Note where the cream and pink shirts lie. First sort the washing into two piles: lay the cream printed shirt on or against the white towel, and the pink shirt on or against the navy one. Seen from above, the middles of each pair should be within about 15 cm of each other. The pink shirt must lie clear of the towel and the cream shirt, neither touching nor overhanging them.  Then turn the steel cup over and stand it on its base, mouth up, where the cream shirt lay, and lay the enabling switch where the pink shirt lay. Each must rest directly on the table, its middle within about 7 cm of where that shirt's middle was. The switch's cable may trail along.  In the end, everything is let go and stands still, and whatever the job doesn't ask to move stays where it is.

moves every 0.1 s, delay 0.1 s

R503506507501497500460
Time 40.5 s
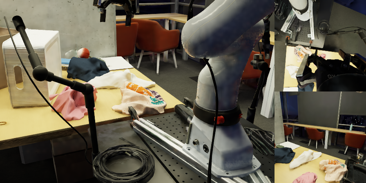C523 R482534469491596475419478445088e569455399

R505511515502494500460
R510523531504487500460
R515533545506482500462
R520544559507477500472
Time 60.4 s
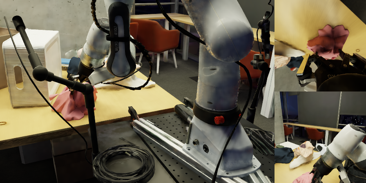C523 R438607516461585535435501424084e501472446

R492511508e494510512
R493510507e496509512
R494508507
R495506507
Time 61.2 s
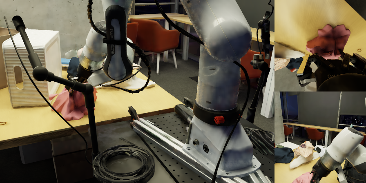C523 R436610517460584536434500425084e500474448

R498504504
R499503502
hold
hold
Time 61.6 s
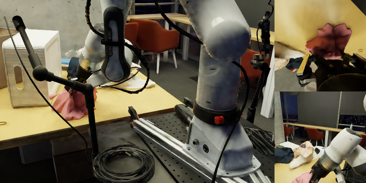C523 R435611518460584536434501425084e499475449

hold
hold
hold
hold
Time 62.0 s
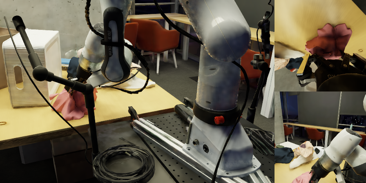C523 R435611518460584536434501425084e499475449

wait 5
R501499500500500500460
R501499500500500500460
R501499500500500500460
R502501499500500499460
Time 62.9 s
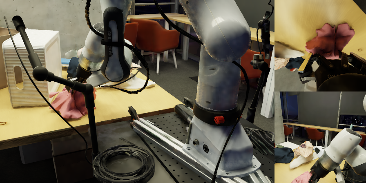C523 R435610519459584536434500425062e499475449

R502503497499500499460
R502503497499500499460
R502503497499500499460
R502503497
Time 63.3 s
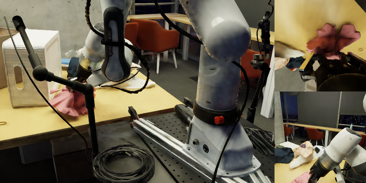C523 R435610519459584536434500425062e500474449

R502503497
R502503497
R502503497
R502503497
R502503497
R502502497
R502502497
R502502497
R502502497
R502502497
R502502497
R502495499
R501488500499499498490
R501474502498499497490
R500459505497499496490
R499440513497500496490
R497429520498502497490
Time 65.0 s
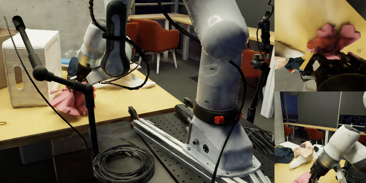C523 R435606517463587532435500424062e508469452

R498432523
R500429531503501497490
R500432535504501495490
R498436548507502493490
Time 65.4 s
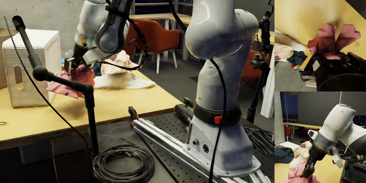C523 R435588524467589532434502425062e524461456

R495439559509502493490
R493450571513503493490
R491459580515503493490
R488470588517503492490
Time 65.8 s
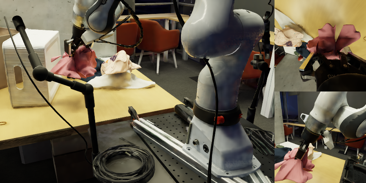C523 R435572541474587542433515427062e528459456

R484479593517504493490
R477487595517505494490
R471492597517504494490
R465497597516504495490
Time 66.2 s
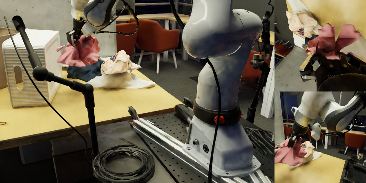C523 R434567565483582555433531432062e522466463

R461499598516504495490
R458502597515503496490
R456503597515502495490
R456509591515501495490
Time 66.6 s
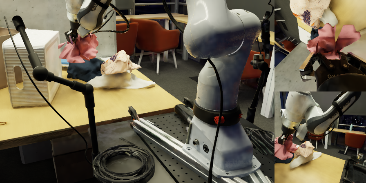C523 R428569586488577563433540438062e513478472

R456514584514501496490
R460524565511500498490
R462529548509499499490
R467529532508499500490
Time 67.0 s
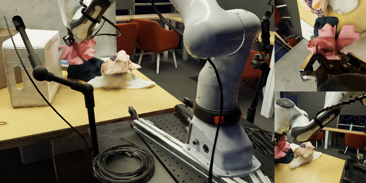C523 R421579608494572569434549443062e504501483

R471526521506498501490
R473521514506498502490
R475516509505498502490
R477510507505498501490
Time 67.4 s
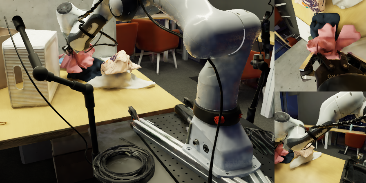C523 R418589612494571570434550444062e502515486

R479507505504498501490
R482505504504499501490
R484504502503499501490
R486503501503499500490
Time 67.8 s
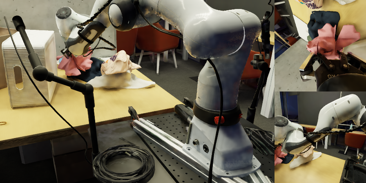C523 R415592613493570571434550445062e501522487

R487502499503498500490
R488501498
R489501498
R489501498
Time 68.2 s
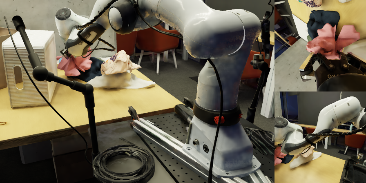C523 R415593614493569572433551445062e501525487

R489500498
R489500498
R491500498
R493499499
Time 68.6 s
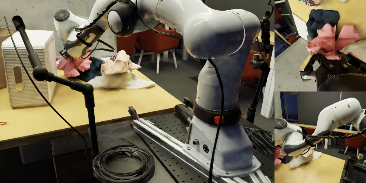C523 R413594613493568573434552445062e500526486

R496497500
R498496501
R499496501
R500497501
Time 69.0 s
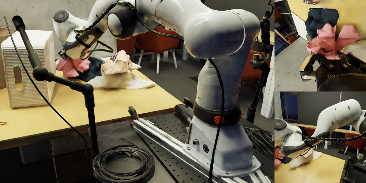C523 R412594613492568573435552445062e499528486

R500497501
R501498501
R501498501
R501498501
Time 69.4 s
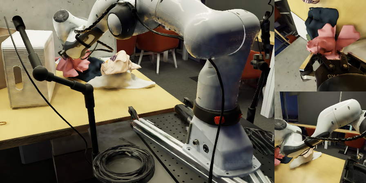C523 R412593613492568573435552445062e499528486

hold
hold
R501499500500501500514
R501500500
R501501500499501500508
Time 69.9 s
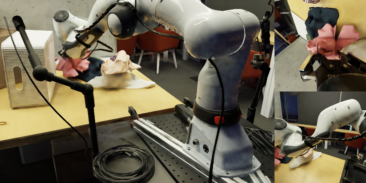C523 R412593613492567573435552445067e499528486

hold
R501502500
R502503500
R502504500500500499519
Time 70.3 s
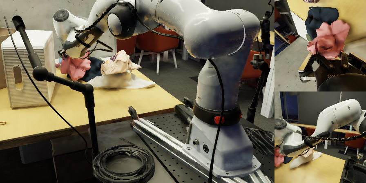C523 R411593613492568573434551445069e499528486

R502504500500500499519
R502503500500500499516
R502502500500500499507
R501502500
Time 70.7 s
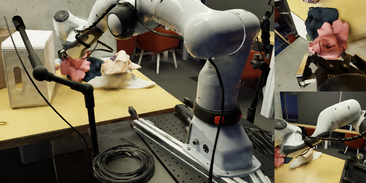C523 R412593613492568573434551445088e499528486

R501502500
hold
hold
hold
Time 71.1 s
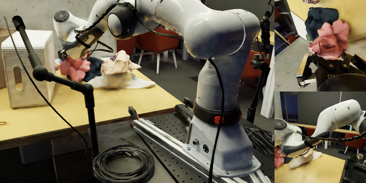C523 R412594613492568573435552445088e500528486

hold
hold
hold
hold
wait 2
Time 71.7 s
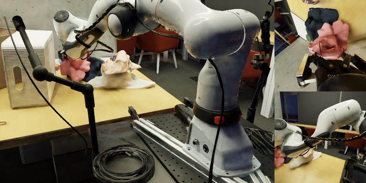C523 R412594613492568573435552445088e499528486

R500496499
R500493498
R499487495
R499480492
R500470488498501501500
R502464483497501501500
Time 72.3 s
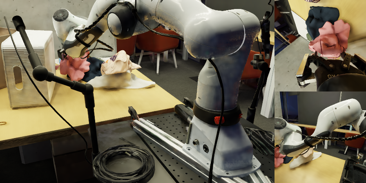C523 R411590613492567574435552445088e500525486

R512459477488499504500
R523456471479497507500
R532455467471495509500
R538454464468494510500
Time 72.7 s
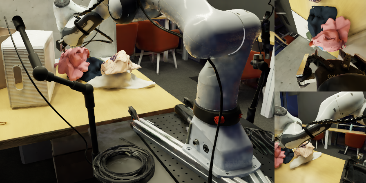C523 R412580611487573567433543440088e502515486

R535459460469493509500
R530466457471493508500
R522477457475494507500
R516484461479495506500
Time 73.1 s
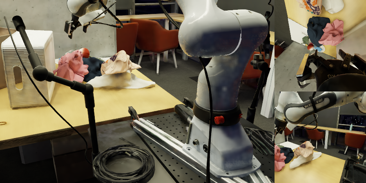C523 R423564606474588541433514427088e516498490

R511491467484496504500
R508496472488497503500
R504500476492498501500
R502502479494499500500
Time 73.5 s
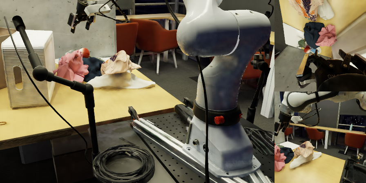C523 R426561603469590530435503424088e520494490

R501503481496499500500
R501502482496499500500
R502502483497500500500
R502502484497500500500
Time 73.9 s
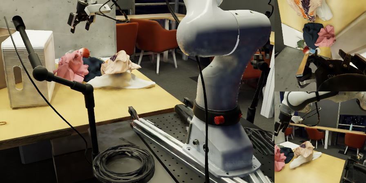C523 R425561601469591528436502424088e521493490

R503503485
R503506488
R504509491
R503510495
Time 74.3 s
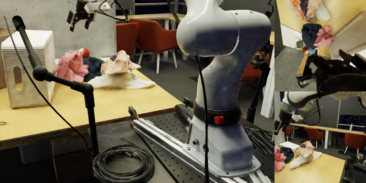C523 R426559598469591526436500423088e522491489

R501508499
R499504502
R498501503
R497499502
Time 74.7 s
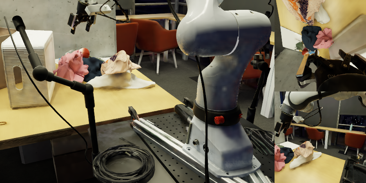C523 R427562597470592526436500423088e522490489

R497499502
R497499501
R498499501
R498500501
R498500501
hold
R499500502
R499499502
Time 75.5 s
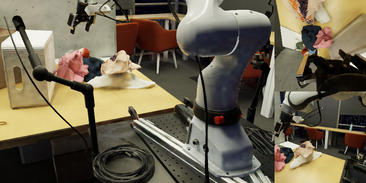C523 R426562597469592526436500423088e522490489

R499499502
hold
hold
hold
hold
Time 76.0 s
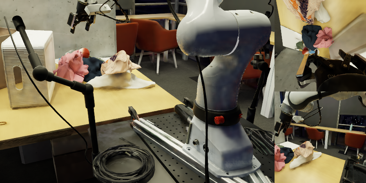C523 R426561598469591526436500423088e522490488

hold
R507502493498499498500
R514503486497498497500
R528503471495495493500
R542503457493493490500
R559501440491491487500
R570499427490489485500
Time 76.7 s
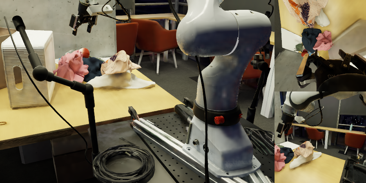C523 R431563593473594522438501421088e524486487

R578499418490488483500
R582501413490487482500
R586504413490488482500
R588507415490488482500
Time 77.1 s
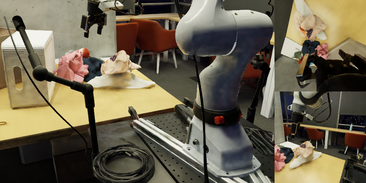C523 R448563577485598510447501415088e532473479

R591510421491488482500
R593512426492489483500
R596514432493489483500
R598516437494490483500
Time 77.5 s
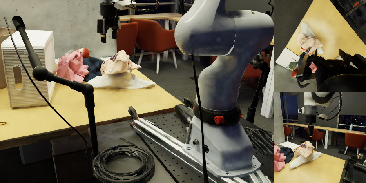C523 R471566558500600500457500410088e538462467

R600517444495490483500
R601518449496490483500
R602519453497490483500
R603520456497490483500
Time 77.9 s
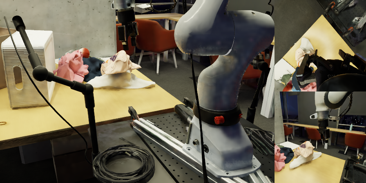C523 R495572546514599494465499406088e542456456

R601520457497490483500
R599520459498490483500
R594522460499490484500
R590524461499490484500
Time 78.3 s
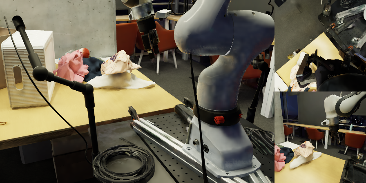C523 R523578536529595490472498404088e546453450

R586526461499491485500
R583528461499492486500
R578529462499493487500
R575530462499495487500
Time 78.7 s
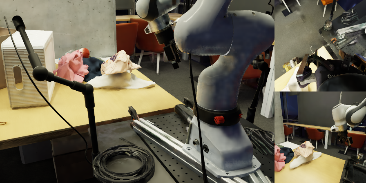C523 R549587526545589489479498402088e549452447

R570532463500496487500
R566534464500497487500
R558534467500498489500
R551534469500498490500
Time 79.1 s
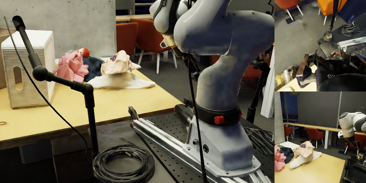C523 R570596517556582488481499402088e551452449

R540531474500498492500
R533527478500498494500
R523521482501499496500
R517516486
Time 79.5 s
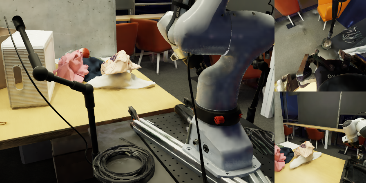C523 R581603512563577487481499402088e553454454

R510511489
R505508491
R503506491
R502505492
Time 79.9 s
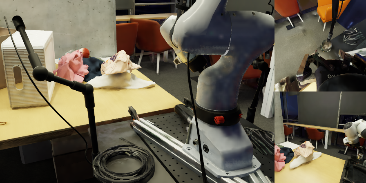C523 R583604511563576487481499402088e554455456

R502505492
R502505492
R501505492
R500502494
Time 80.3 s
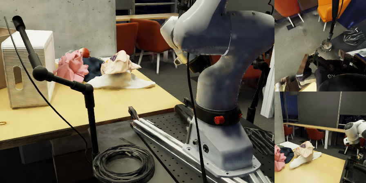C523 R583605510563577488482500402088e554455456

R499500497
R499498500
R499497501
R500497501
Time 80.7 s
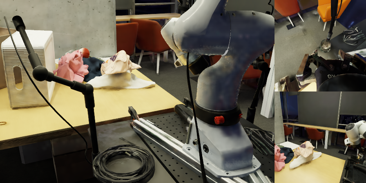C523 R583606509563577488482500402088e554455456

R500497501
R501498500
R501498500
hold
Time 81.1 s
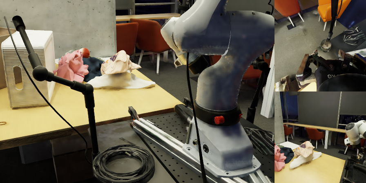C523 R583606509563577489482500402088e554454455

hold
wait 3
R507507498
R513513496
R521523495
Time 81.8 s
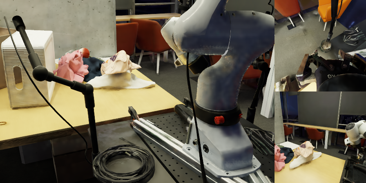C523 R584605509564576490483501401088e555455456

R524531494
R524535495
R516530497
R513527500
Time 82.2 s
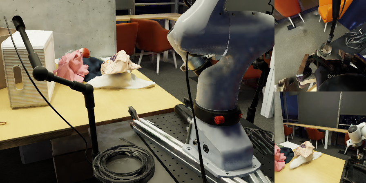C523 R591611506564576490483501401088e557456459

R511524504
R511522505
R511521505
R510520504
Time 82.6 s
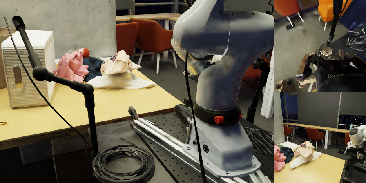C523 R594615505564576489483500401088e558459464

R509519504
R507516505
R507516505
R507515505
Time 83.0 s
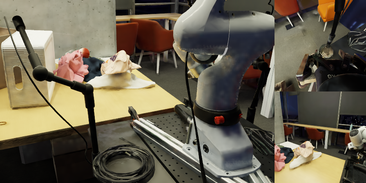C523 R596618505564576489483500401088e559460467

R507514505
R506513505
R505512505
R504511505
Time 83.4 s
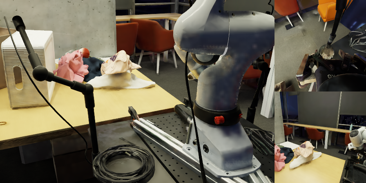C523 R597619505564576489483500401088e560461468

R503510505
R503509505
R503509505
R503508504
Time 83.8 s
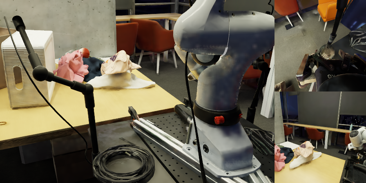C523 R597620505563577489483500401088e560462469

R502506503
R500504502
R499501501
hold
